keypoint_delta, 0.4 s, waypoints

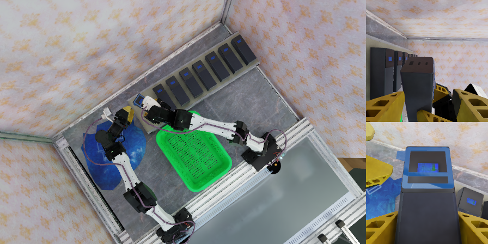R -149 1211 224, -59 70 40, 55 -1 83, 55. L -247 1204 213, 55 4 83, 1 -100 5, 52. Camera 1424, 0 99 13, 100 0 0

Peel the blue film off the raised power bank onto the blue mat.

R496507500526501535480502466 L505498505501504498501495499
